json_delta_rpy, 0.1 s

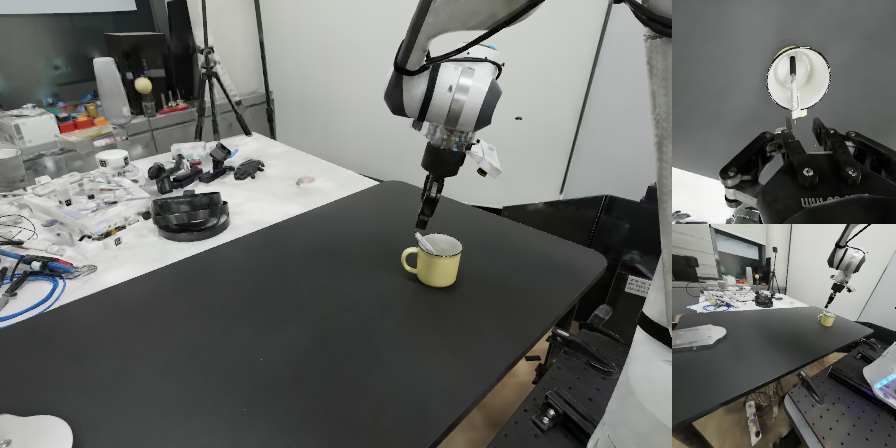R 484 -278 140, 15 11 -98, -53 85 1, 34. Camera 27 419 559, 63 -62 -47, -70 -72 0

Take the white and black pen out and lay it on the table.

{"arm": {"position": {"x": -0.3, "y": -0.1, "z": -2.4}, "rotation": {"roll": 0.0, "pitch": -0.1, "yaw": 0.5}}}
